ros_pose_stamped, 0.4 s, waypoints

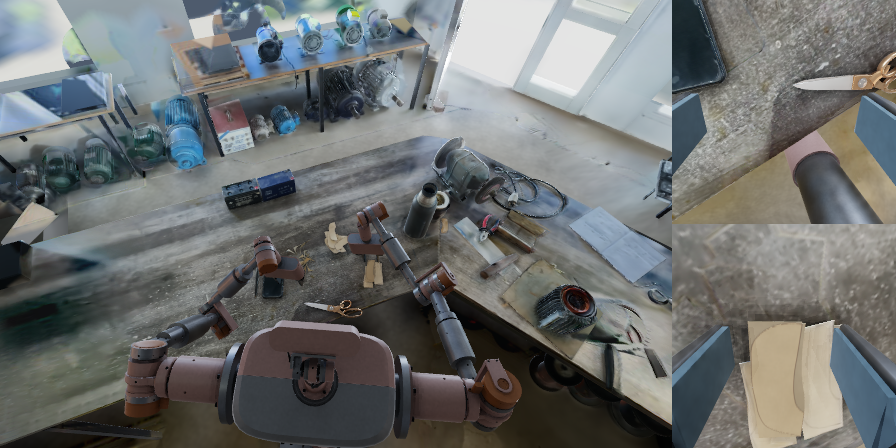R 571 -155 36, -2 -21 -98, -7 -98 21, 48. L 391 143 171, 4 -18 -98, -12 -98 18, 78. Camera -128 -39 1388, 53 3 -84, 7 -100 1
right_pose: {position: {x: 0.5709, y: -0.1550, z: 0.0359}, orientation: {x: 0.994, y: -0.035, z: -0.004, w: 0.104}}
right_gripper: {position: 0.0475}
left_pose: {position: {x: 0.3912, y: 0.1431, z: 0.1706}, orientation: {x: 0.994, y: -0.056, z: 0.024, w: 0.090}}
left_gripper: {position: 0.0776}

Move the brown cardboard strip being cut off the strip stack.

right_pose: {position: {x: 0.5718, y: -0.1565, z: 0.0142}, orientation: {x: 0.994, y: -0.034, z: -0.004, w: 0.103}}
right_gripper: {position: 0.0464}
left_pose: {position: {x: 0.3910, y: 0.1430, z: 0.1704}, orientation: {x: 0.994, y: -0.056, z: 0.024, w: 0.090}}
left_gripper: {position: 0.0779}
